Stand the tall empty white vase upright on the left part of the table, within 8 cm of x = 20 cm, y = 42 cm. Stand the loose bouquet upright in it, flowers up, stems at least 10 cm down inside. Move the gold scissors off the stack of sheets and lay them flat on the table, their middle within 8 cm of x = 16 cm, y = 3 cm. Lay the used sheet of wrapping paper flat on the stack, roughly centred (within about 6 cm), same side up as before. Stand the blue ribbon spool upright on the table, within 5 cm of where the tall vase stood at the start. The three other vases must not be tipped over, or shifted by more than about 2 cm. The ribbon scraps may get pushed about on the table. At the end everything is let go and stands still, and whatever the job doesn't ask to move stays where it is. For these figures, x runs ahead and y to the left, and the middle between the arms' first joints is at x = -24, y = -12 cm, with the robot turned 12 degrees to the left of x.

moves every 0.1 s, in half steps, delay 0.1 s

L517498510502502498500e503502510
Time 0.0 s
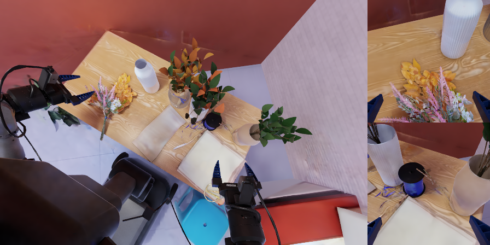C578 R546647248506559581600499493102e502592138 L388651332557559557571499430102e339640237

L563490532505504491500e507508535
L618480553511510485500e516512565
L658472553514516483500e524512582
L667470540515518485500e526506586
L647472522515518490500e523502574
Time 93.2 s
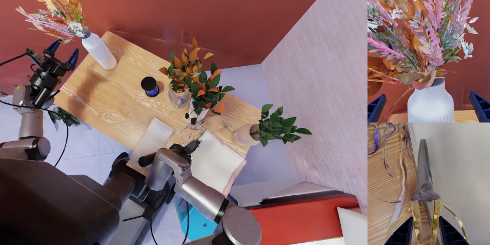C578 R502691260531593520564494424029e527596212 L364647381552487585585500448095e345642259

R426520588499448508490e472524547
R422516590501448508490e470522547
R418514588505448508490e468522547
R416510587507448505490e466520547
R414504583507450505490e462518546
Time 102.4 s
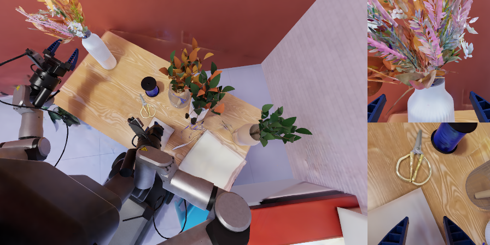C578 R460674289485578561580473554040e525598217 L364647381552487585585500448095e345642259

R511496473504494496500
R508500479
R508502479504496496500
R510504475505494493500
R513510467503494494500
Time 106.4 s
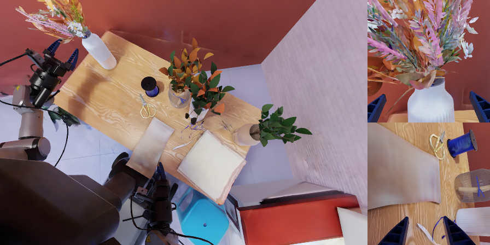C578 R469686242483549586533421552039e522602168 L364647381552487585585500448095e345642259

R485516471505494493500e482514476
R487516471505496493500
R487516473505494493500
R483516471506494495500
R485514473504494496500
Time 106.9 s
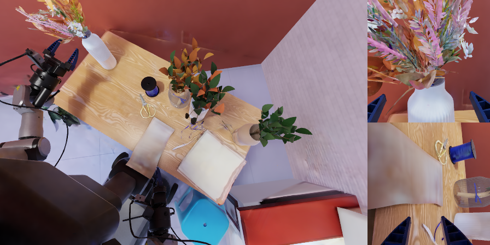C578 R466689236481544588525416548035e518606164 L364647381552487585585500448095e345642259

R485514473504494496500
R488514475505494493500
R485518471505494493500e478516480
R483516471507494493500e476516478
R487518473505494493500
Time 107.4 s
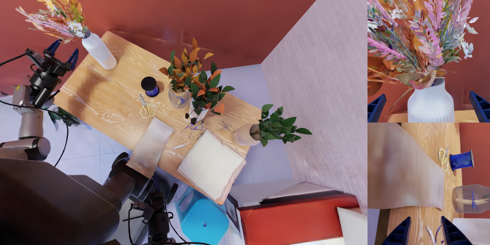C578 R463692230479540589518412544035e515610162 L364647381552487585585500448095e345642259

R488516475505494493500
R488512477505494493500
R486518479506494495500
R488524483507494493500
R486528483507492491500
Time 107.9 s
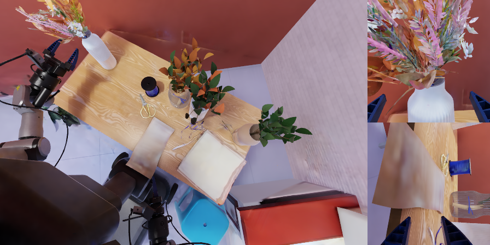C578 R461696225477536591510408539035e510614160 L364647381552487585585500448095e345642259

R486528483505492493500
R488524483505492493500
R488522485507492493500e473520493
R491514489504496498500e479512490
R498516496502500496500
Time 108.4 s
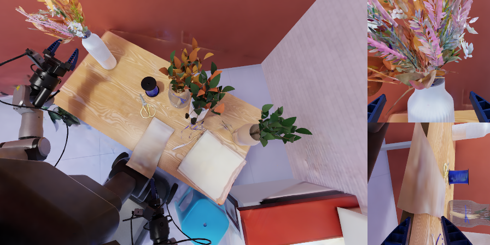C578 R458701222472531591502406533035e504620161 L364647381552487585585500448095e345642259

R496516498504496496500
R494518501504496496500
R496518500504496496500
R494514501504496498500
R496512500504496498500
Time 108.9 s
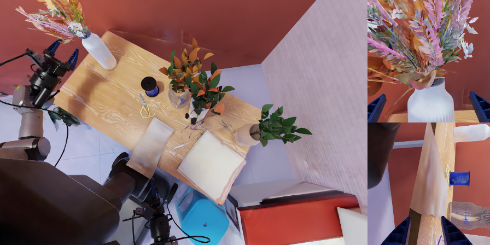C578 R458705222472530591498405530035e501624161 L364647381552487585585500448095e345642259

R496512498
R496512498502498498500
R494510499504496498500
R494510499
R496510498502496498500
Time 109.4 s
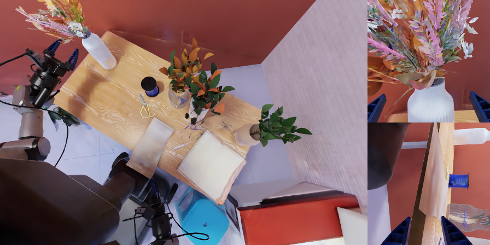C578 R458708222470528591496404528035e498627163 L364647381552487585585500448095e345642259

R494506499
R496506500502498498500
R494508501
R494510501502498498500
R496510500
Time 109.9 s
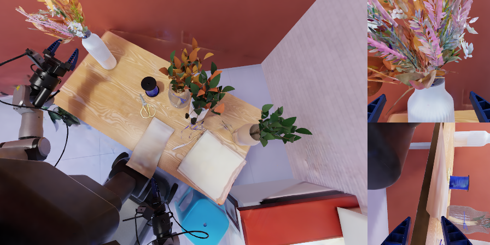C578 R458710222469527591493404526035e495629164 L364647381552487585585500448095e345642259

R496510500502498498500
R496510500504496498500
R496506500
R496504500
R494500499
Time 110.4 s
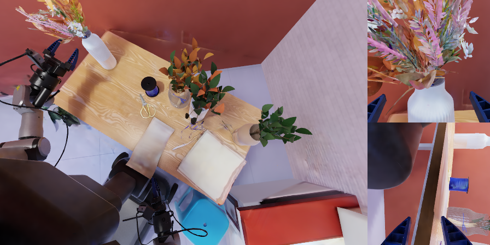C578 R458712222468525591491403524035e493631165 L364647381552487585585500448095e345642259

R496500498
R496500498
R496500498
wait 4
R497500506
R493500513
R492500523
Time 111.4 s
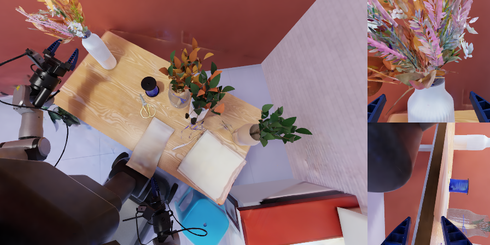C578 R456712223468525591492403524035e493631166 L364647381552487585585500448095e345642259

R493500527
R493500529498502500500
R493500529
R495498531
R495498531
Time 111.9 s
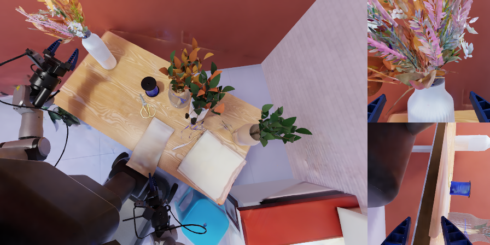C578 R453712229468526591492404525035e494631167 L364647381552487585585500448095e345642259

R496498522
R496500522
R495500527
R496498522
R499498514
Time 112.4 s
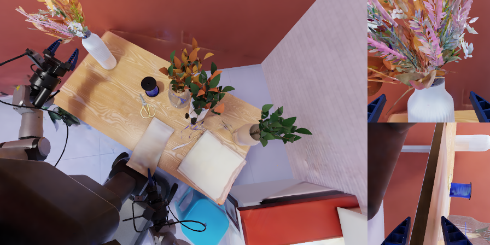C578 R452712235468527591492404525035e495632169 L364647381552487585585500448095e345642259

R501500512
R501500510500502500465
R501500506500502500465
R500500502500500500480
R502504500500500498491
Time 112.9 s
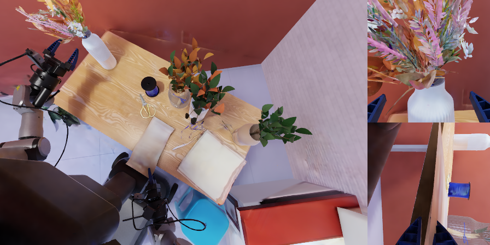C578 R451711237468526591492403525010e495632170 L364647381552487585585500448095e345642259

R504504498500500498491
R504506498498500498491
R504498500500500500491
R506490499
R510474501506500501491
